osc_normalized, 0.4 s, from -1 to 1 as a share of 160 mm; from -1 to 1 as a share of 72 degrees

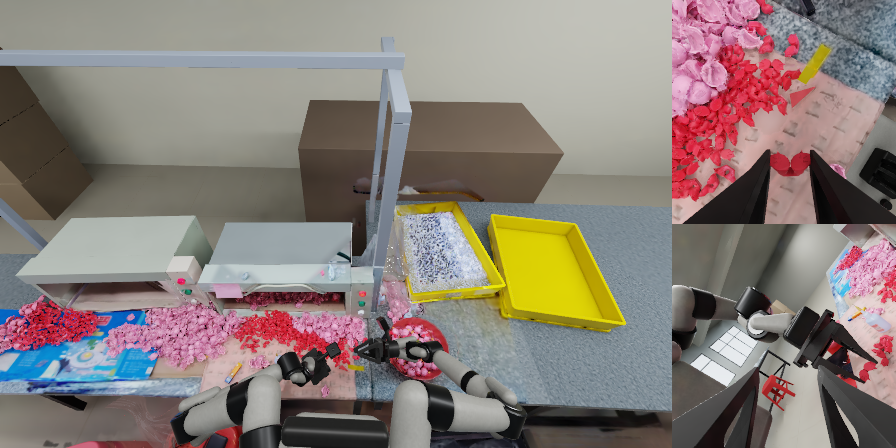R 308 -63 207, -18 97 14, 55 22 -81, 47. L 296 52 89, 30 -41 -86, -85 -53 -4, 31. Camera -105 -12 1255, 69 4 -72, 4 -100 -1

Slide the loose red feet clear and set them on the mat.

[0.000, 0.047, 0.015, 0.005, -0.003, -0.002, 0.27, -0.070, -0.163, 0.540, -0.117, -0.308, -0.315, 0.42]
